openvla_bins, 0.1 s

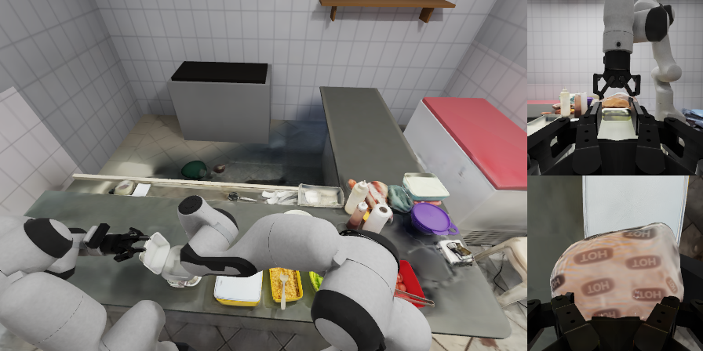R -204 299 891, 0 67 75, -5 74 -67, 71. L -453 256 876, 98 -7 -18, -8 72 -69, 34. Camera 1072, 0 -69 -72

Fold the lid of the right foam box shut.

116 127 128 128 127 128 214 128 128 128 128 128 128 100
